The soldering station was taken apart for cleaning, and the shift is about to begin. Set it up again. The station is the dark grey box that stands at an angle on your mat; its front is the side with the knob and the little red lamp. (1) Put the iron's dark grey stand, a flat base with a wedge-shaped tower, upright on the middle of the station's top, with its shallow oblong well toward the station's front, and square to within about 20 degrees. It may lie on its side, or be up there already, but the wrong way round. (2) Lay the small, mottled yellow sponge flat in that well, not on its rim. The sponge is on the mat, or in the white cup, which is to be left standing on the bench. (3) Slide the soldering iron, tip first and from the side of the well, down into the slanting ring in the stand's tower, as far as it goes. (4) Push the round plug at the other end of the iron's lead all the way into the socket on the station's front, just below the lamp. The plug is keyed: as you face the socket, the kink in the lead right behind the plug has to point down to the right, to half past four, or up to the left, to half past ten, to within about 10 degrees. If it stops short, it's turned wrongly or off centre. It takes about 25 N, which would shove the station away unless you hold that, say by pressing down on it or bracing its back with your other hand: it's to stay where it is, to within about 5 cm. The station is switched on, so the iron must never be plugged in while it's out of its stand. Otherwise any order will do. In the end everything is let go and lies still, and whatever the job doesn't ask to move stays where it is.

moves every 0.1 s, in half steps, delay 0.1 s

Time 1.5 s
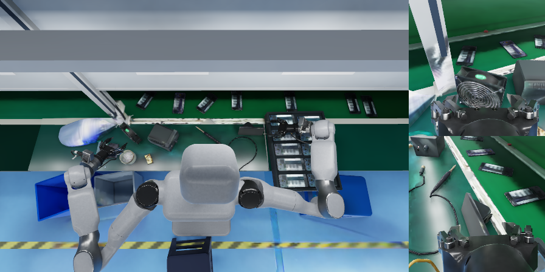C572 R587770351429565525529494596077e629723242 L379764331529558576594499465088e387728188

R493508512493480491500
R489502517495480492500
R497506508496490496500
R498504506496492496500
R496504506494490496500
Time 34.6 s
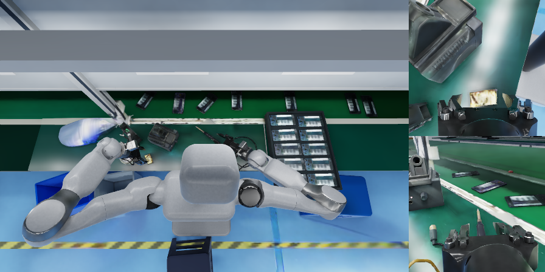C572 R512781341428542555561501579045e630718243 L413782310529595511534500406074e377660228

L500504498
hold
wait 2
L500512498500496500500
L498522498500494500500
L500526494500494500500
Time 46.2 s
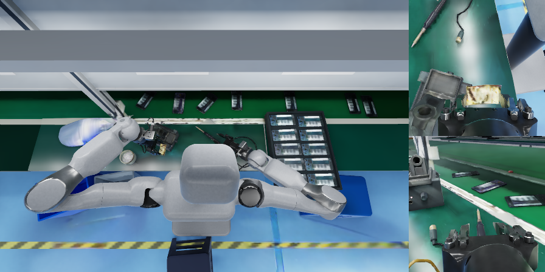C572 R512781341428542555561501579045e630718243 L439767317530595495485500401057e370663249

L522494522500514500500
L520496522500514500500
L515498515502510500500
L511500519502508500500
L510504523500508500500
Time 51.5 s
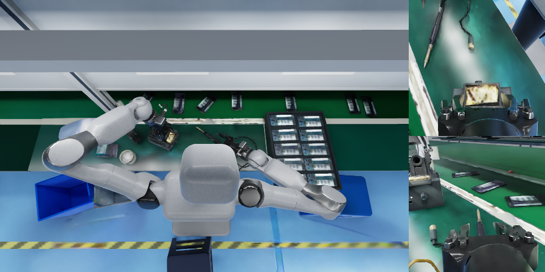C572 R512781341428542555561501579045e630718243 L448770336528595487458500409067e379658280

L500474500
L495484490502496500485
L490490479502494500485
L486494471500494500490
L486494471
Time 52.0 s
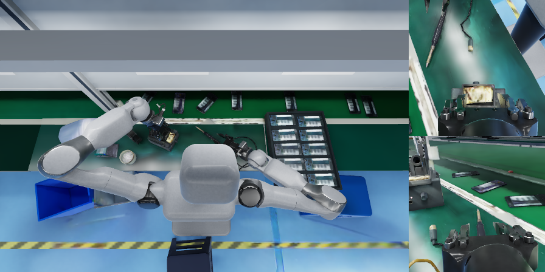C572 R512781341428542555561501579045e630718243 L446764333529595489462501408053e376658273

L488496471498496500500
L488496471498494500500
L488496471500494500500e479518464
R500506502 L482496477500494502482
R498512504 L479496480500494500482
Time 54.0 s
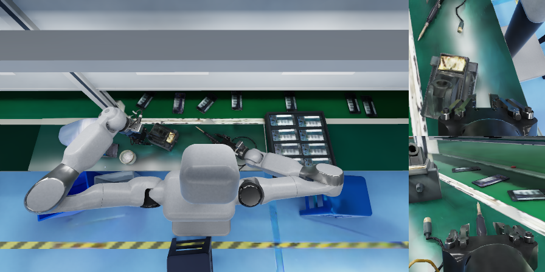C572 R508791344427542554560500580044e630710267 L425760324530595493476501403021e371663248

R500514504 L471500516500494502493
R500514504 L473502516
R500512504 L473502514498496502500
R500512504 L475500514e513482511
R502512504 L477500512498496500500e517478509
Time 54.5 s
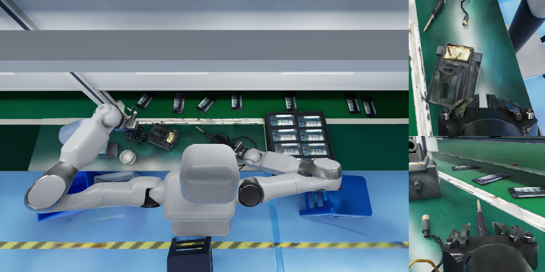C572 R508793345427542554560501580041e629708272 L419759328530595494479500402012e372660249

R502508502 L479502508
R502506502500500498495 L487504511
R502504502502500498495 L491502513
R502506502 L493500515500498500500e517480517
R502506502 L495500516e519478515
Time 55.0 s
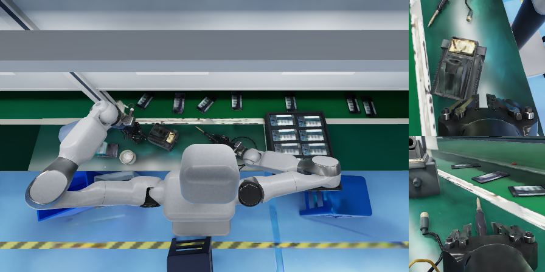C572 R508795345427542554560500580037e629708275 L416759331531595494481500402012e374657252

R502504500 L491504511
R502504502 L493504512
R502504502 L495500512
R502504502 L495500510500498500500e513486513
L497502508e517482511
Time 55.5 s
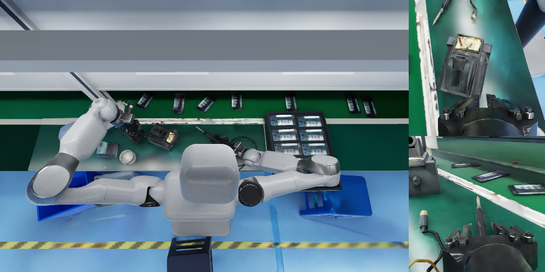C572 R508796345427542554559500580037e628708276 L415759335531595495482501402012e377655255

R502502502 L494504506
R502502502 L494504506
R502504502 L495502508
L497500508498498502500
R500502500 L497500508e513488513
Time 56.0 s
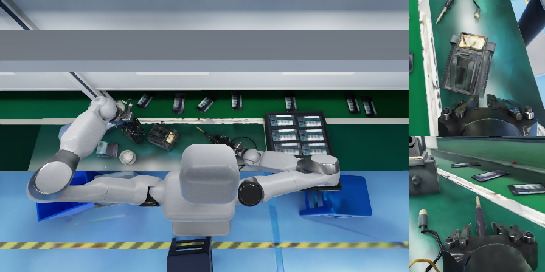C572 R508796345427542554560500580037e628708277 L414759337531595495483501402012e378653257

R500502500 L495500508
L493502510
R500504500 L495502510
L498502506
R500502500498500500464 Le510490503
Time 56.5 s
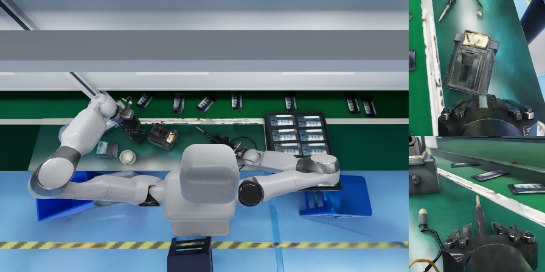C572 R508797345427542554560500580037e628708278 L413759339530595495483500401012e380652260

R500500500500500500464 Le510490501
R500500502500500500477 L496502498
R500500500500500502481 L498502498
R500500500500500502481
R500502498500500500481
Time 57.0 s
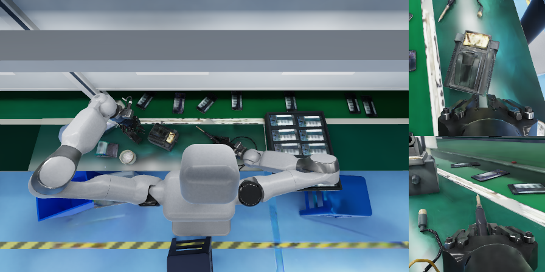C572 R508797345427542554560500580021e628708277 L413759339530595495483500401012e381651261

hold
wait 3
R489460509496498496490
R481420519494496494490
R458394529495494490490
R448402530489492483490
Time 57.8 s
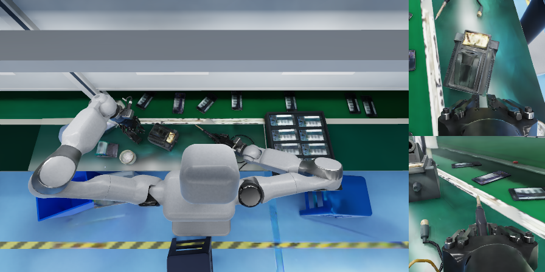C572 R506789347429548551559502581021e628706274 L413759339530595495483500401012e381650261

R437400513489486483490
R436404501489486481490
R437408487489488481490
R437410479491490481490
R440414473491490483490
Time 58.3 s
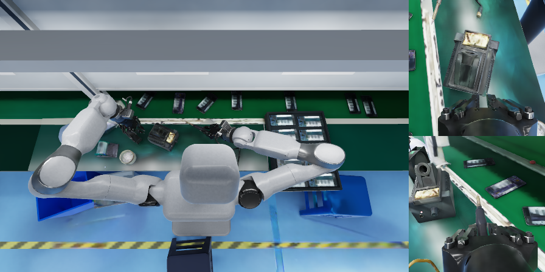C572 R491766347434566536552504585021e620688288 L413759339530595495483500401012e381650261

R440414473491488483490
R442422473491490483490e420380520
R442430473493492485490e411376505
R450452472497496488490
R460470475498498494490
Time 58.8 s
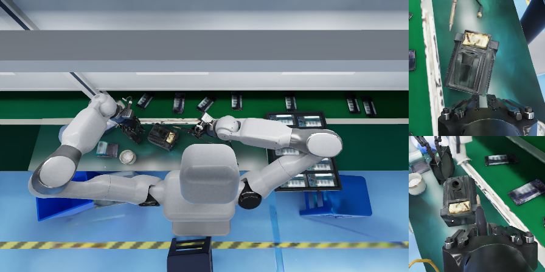C572 R475749337442578523545507589021e602662295 L413759339530595495483500401012e381650261

R468484475498498496490
R481488488e460450479
R485490491500498498490e460448471
R487492491
R485494489
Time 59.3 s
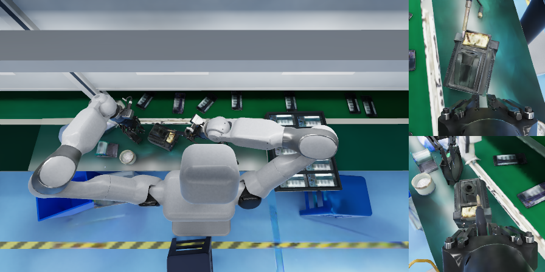C572 R469746332445581520544507590021e591650293 L413759339530595495483500401012e381650261

R487496491
R489496491500500498490e469468480
R489496491e466464473
R492494497
R492496495
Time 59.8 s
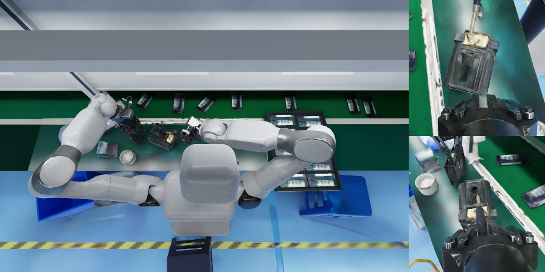C572 R466745329446581520544507590021e585644290 L413759339530595495483500401012e381650261

R490496493500498500490
R492496495e479480482
R498498500e481482481
R502496506
hold
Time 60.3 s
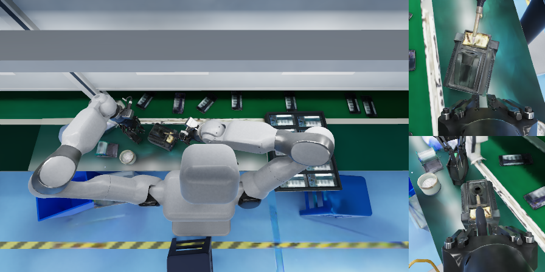C572 R465745328446582520543507590021e580641288 L413759339530595495483500401012e381650261

R498496502
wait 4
R479512508
R461526517
R473522512
R477516512
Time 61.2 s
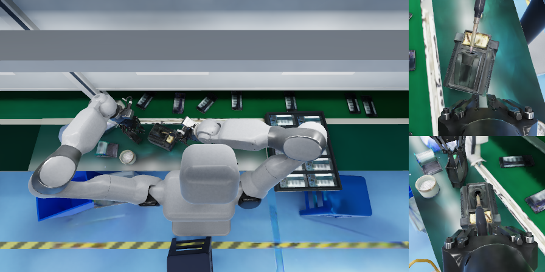C572 R460748330445581520543507590021e575640291 L413759339530595495483500401012e381650261

R471518514e460496525
R471520514e462500529
R485512509
R487510507
R485510507500502500490
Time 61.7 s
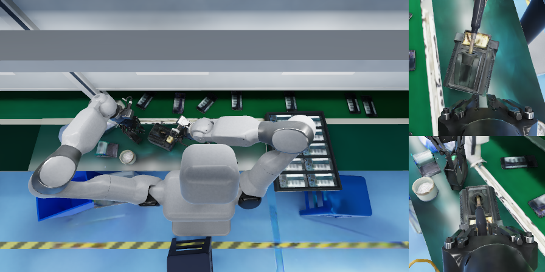C572 R454751333445581520543507590021e568640298 L413759339530595495483500401012e381650261

R485510507
R488508505e500520532
R490508505e507524535
R490506503
R492504505
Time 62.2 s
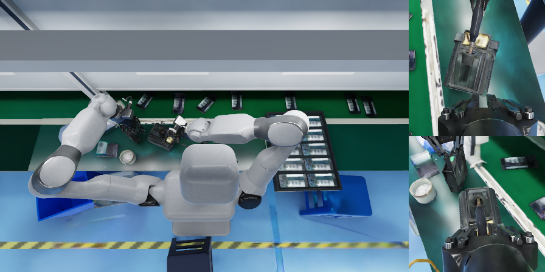C572 R451753334445581520544507589021e566643303 L413759339530595495483500401012e381650261

R492506505
R494506504e502516522
R496504502e506516521
hold
hold
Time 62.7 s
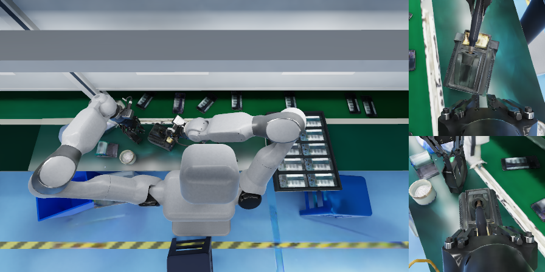C572 R449755335446581520544507590021e566645306 L413759339530595495483500401012e381650261

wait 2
R498502504
R494504504
R492508503
R494506504e500514520
R494506504e502518522
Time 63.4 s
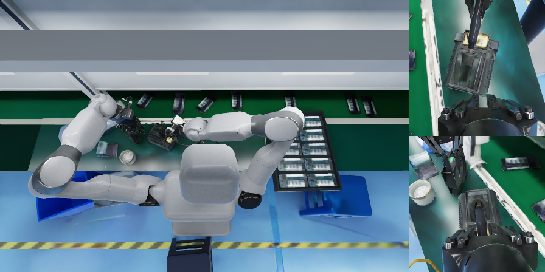C572 R448755335446581520544507590021e565645307 L413759339530595495483500401012e381650261

R492506503
R492506503
R494504504
R494504504
R492506501e498516520
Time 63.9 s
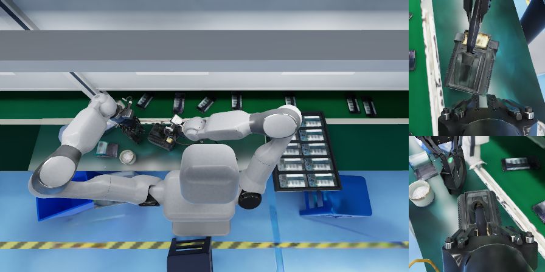C572 R447757336446581520544507590021e565648310 L413759339530595495483500401012e381650261

R500500500
R500500500
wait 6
R498502500
R496504502
R494504502
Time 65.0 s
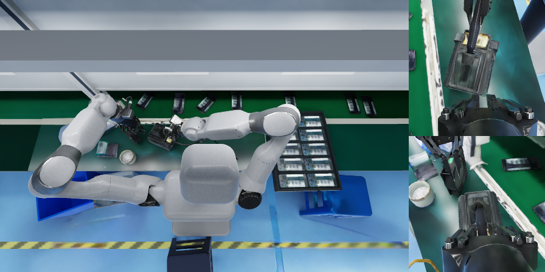C572 R446757336446581520544507590021e565649312 L413759339530595495483500401012e381650261

R500500500
R500500500
hold
R502500500
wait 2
R500500500
R498502502
R498504502
R496504502
R494506504e503516518
R500500500
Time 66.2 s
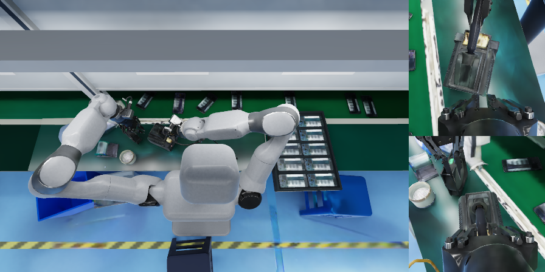C572 R445757336445581520544507590021e564650312 L413759339530595495483500401012e381650261

R500500500
hold
hold
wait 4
R502504500502498504490
R504508500503498508490
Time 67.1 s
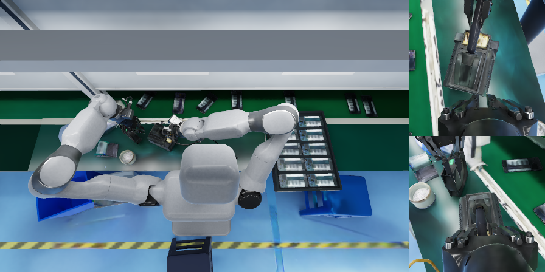C572 R445757336445581521543506590021e565651314 L413759339530595495483500401012e381650261

R504508498502500506490
R500500500
hold
hold
hold
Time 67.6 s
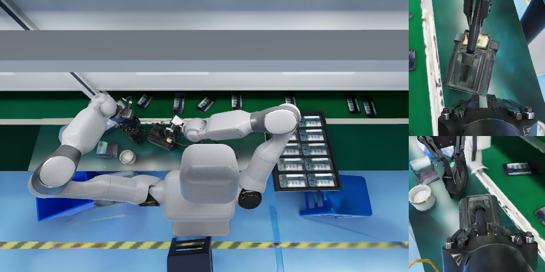C572 R445757337442579521543507590021e567653315 L413759339530595495483500401012e381650261

hold
R498502500
R496504502
R496504502
R500500500
R500500500
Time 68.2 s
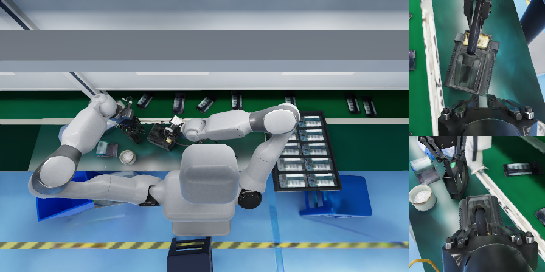C572 R444757337442579521543507590021e566652315 L413759339530595495483500401012e381650261

hold
hold
R500500500500500500521
R500500500500500500521
R500500500500500500518
R500500500500500500505
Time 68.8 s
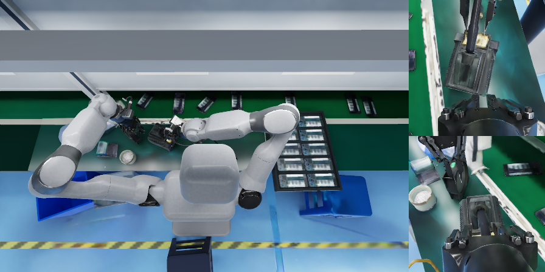C572 R444757337442579521543507590040e566652315 L413759339530595495483500401012e381650261

hold
hold
hold
R490468505
R479434510
R506416498506490500500
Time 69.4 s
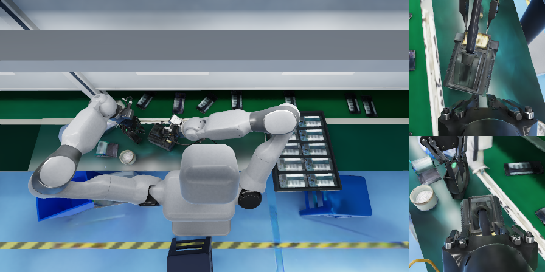C572 R442751337443580520543508590041e569651311 L413759339530595495483500401012e381650261

R542424477506482498500
R567434463506480496500
R574440456506478496500e582486420
R567454459504478498500e570488419
R563468469506482498500
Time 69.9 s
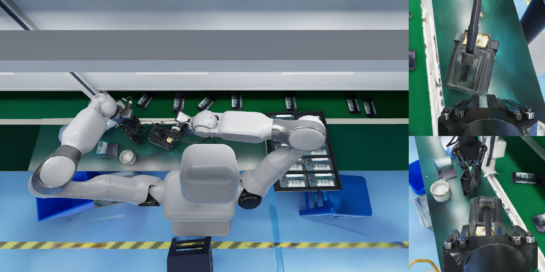C572 R455735329442580513526503596041e584649299 L413759339530595495483500401012e381650261

R558476472504484498500
R554502470502480504500e557522458
R550528474501478508500e557528464
R552542474500482506500
R546546475499482508495
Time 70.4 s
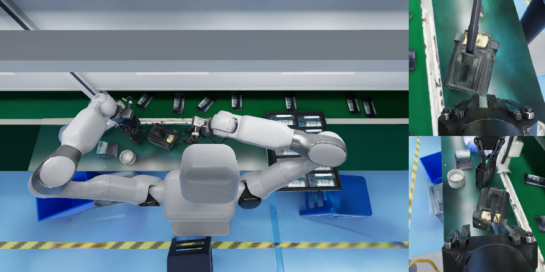C572 R471736321438578504507500600041e600655288 L413759339530595495483500401012e381650261

R542554477499482510495e541538485
R540558477497482510500e531528482
R540560481499486510500
R535560485497490512500
R534560481495490512500
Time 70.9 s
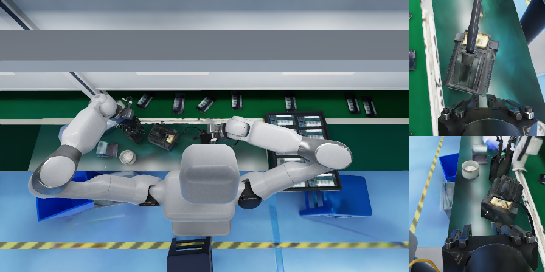C572 R481750317431572495492499600036e612668285 L413759339530595495483500401012e381650261

R527564490497496514500
R520568498497504516500
R518566495497506516500
R516566501499512516500
R512564507501516516500
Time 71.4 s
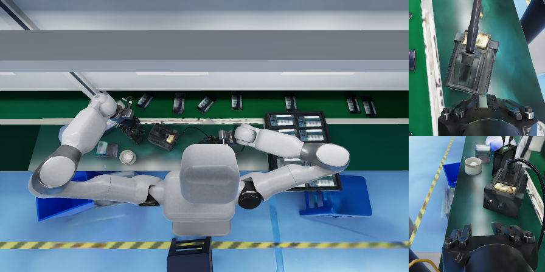C572 R487766318423563496494498600036e620682284 L413759339530595495483500401012e381650261

R508558503501516514500
R506546502503518510495
R504536504505518508495
R500528502505516508500
R500520498502512506500e509530489
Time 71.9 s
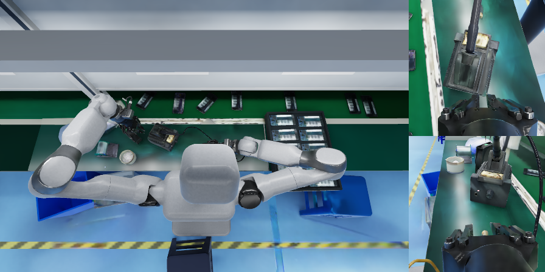C572 R489778321417555512510493599032e625694281 L413759339530595495483500401012e381650261

R500514498502510504500e509524491
R500512504506510502500
R498512500504508504500
R498510498502506504500
R500510500502508502500
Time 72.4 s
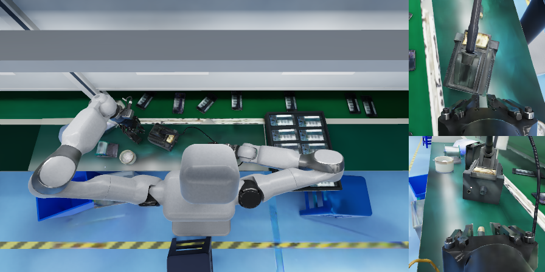C572 R489783322417552522520490597032e626698280 L413759339530595495483500401012e381650261

R498508500504508502500
R498508498504506504500
R498506498
hold
hold
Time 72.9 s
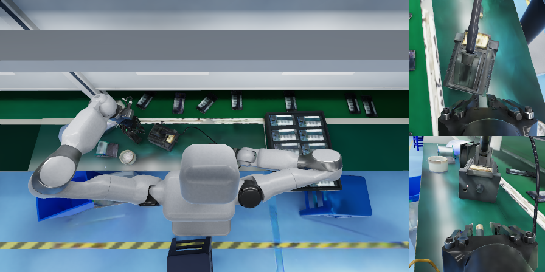C572 R489784322418550527524488596032e626700282 L413759339530595495483500401012e381650261

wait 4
R494514502506502496500
R490528505513504493500
R486528495510500495500
R490516493
R494514498504500496493
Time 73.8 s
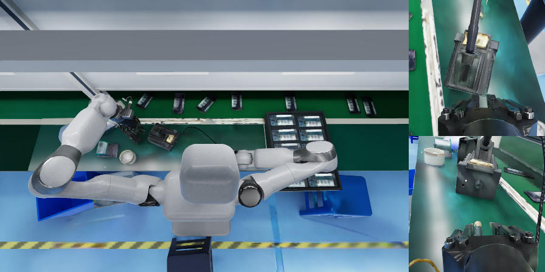C572 R487789324420550532526480595032e622700291 L413759339530595495483500401012e381650261

R494514504508502497493
R492514497506500496500
R494514498
R496512500504500496500
R498512502506502496500
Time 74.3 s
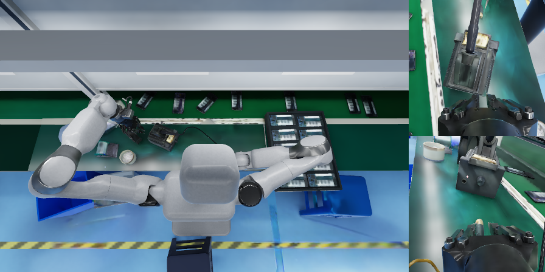C572 R486792324421550536526474593025e619702298 L413759339530595495483500401012e381650261

R496510498
R496510498502500498500
R498506500
hold
hold
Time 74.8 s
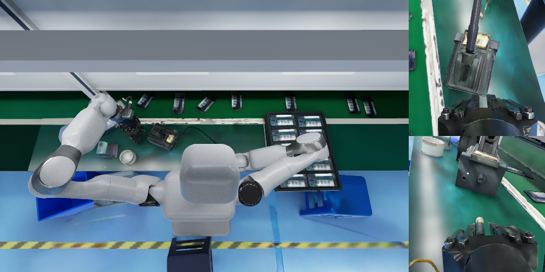C572 R485794324422550538526471592025e617704301 L413759339530595495483500401012e381650261

hold
R500504500
R500508502
R502508502
R502508502
R500510502500498500500
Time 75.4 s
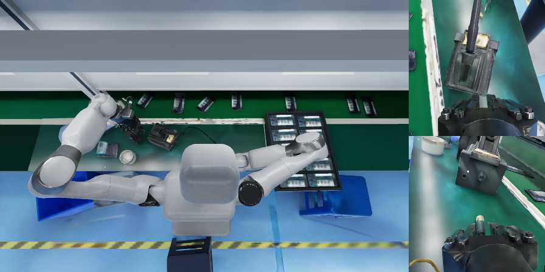C572 R485795325422551538526471592025e617704302 L413759339530595495483500401012e381650261

R500508502
R502508502
R500508502
R500506500
R500502500
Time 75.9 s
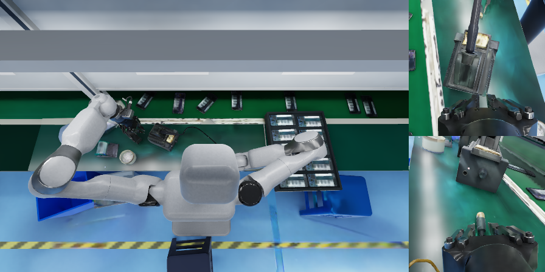C572 R485797325422551537525471592025e616705303 L413759339530595495483500401012e381650261

hold
hold
hold
R500500500500500500476
R500500500500500500476
R500500500500500500485
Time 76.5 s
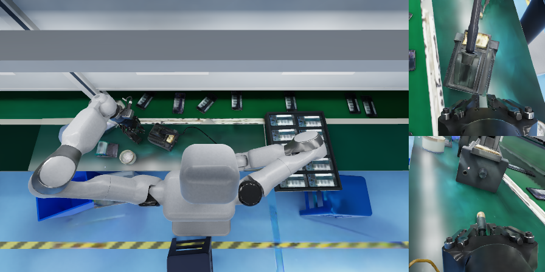C572 R485797325422551537525471592017e616705303 L413759339530595495483500401012e381651261

R500500500500500500485
R500500500500500500485
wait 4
R496490502494500502490 L498506502
R492478501488500503490 L498512504502500500500
R488468503486502505490 L498514504502502500500
R486466503485502507490 L498514502500504502500
R490476501492500505490 L498510502
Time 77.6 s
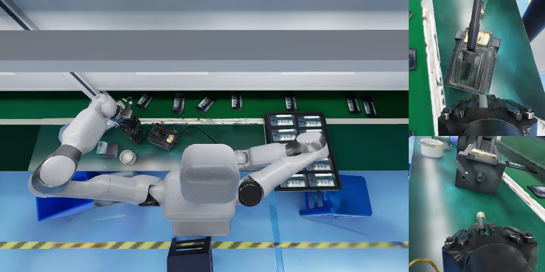C572 R484794325421552533526480595017e617702302 L412761340529596495482501402012e381651261

R486486499485502507490 L498514506502504502500
R476490494471502512490 L495522510504506502500
R482492499481500507490 L500516504
R484496501483502507490 L502518502500504500495
R477498492471502510490 L497522508502504502495
